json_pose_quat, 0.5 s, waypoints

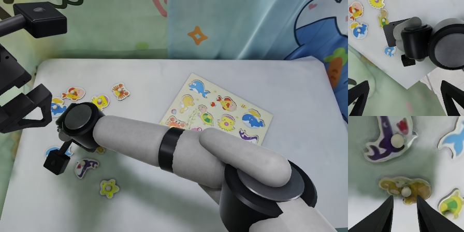R 416 132 32, 0 0 -100, 54 84 0, 28. L 398 148 316, -2 -3 -100, -69 -72 3, 89. Camera 251 -48 607, 37 -7 -93, -5 -100 6
{"right": {"position": [0.416, 0.132, 0.032], "rotation": [0.000, 0.281, 0.960, -0.002], "gripper": 0.028}, "left": {"position": [0.398, 0.148, 0.316], "rotation": [0.016, 0.927, -0.374, -0.002], "gripper": 0.089}}

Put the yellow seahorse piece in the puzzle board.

{"right": {"position": [0.413, 0.136, 0.022], "rotation": [0.002, 0.279, 0.960, 0.000]}}
